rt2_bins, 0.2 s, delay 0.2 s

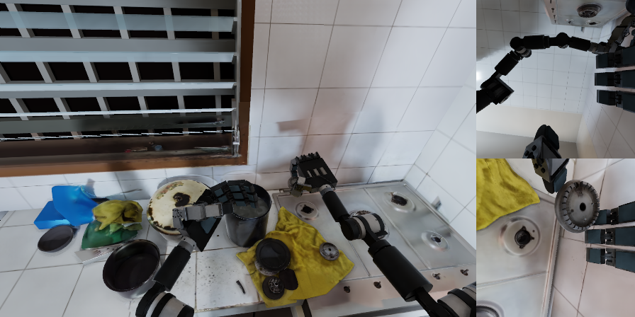R 731 -248 151, 19 2 -98, -90 41 -17, 62, tips -111 -55 138, -128 -135 135, -96 -146 137, -73 -165 130. L 441 0 362, -37 -83 42, 67 -56 -50, 93, tips -109 50 140, -144 156 137, -117 174 136, -91 192 128. Base. Camera 39 2 823, 79 0 -61, 1 -100 1

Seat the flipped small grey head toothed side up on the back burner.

0 117 121 102 124 143 124 119 128 128 128 128 128 128 128 128 128 128 128 128 128 128 128 128 128 128 50 128 128 128 128 128 128 128 128 128 128 128 128 128 128 128
